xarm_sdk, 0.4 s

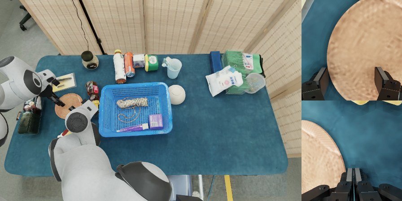R 440 402 21, 31 43 -85, -50 -69 -53, 1. L 506 542 20, -8 -11 -99, -58 -80 14, 55. Camera 228 -14 834, 38 5 -92, 10 -99 -1
right.set_servo_cartesian([440.2, 401.9, 20.9, -148.2, -0.2, -35.8])
right.set_gripper_position(14)
left.set_servo_cartesian([506.3, 542.4, 20.0, 171.9, 0.2, -35.7])
left.set_gripper_position(547)

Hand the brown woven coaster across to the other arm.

right.set_servo_cartesian([440.3, 402.2, 17.7, -148.3, -0.3, -35.8])
right.set_gripper_position(0)
left.set_servo_cartesian([498.5, 532.8, 21.0, 171.9, 0.2, -35.6])
left.set_gripper_position(548)
